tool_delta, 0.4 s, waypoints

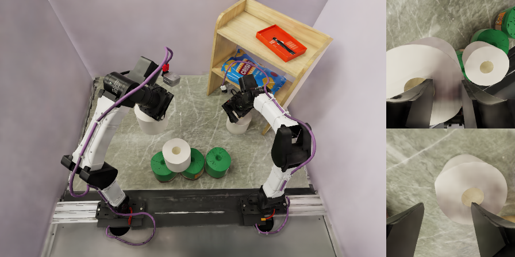R 225 839 569, -26 90 35, 72 -6 69, 66. L -108 624 429, 32 85 42, 80 0 -60, 35. Camera 976, 2 86 51, 100 -2 0

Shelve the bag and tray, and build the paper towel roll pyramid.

R478509551506488505501 L500500500500500500486
